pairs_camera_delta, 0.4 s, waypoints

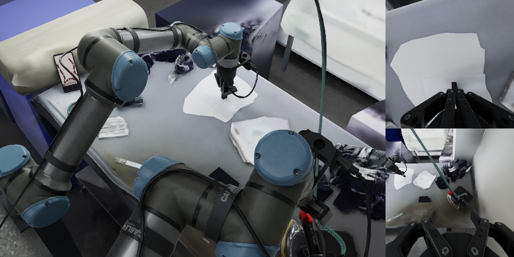R 213 142 779, 32 34 88, 68 57 -47, 88. L 126 -130 1533, 0 65 76, 50 66 -57, 0. Camera 1098, 0 -65 -76

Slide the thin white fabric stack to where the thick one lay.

L: position x=+8 y=-3 z=+5 rotation rx=+0.0 ry=+0.0 rz=+0.2 grip=+1
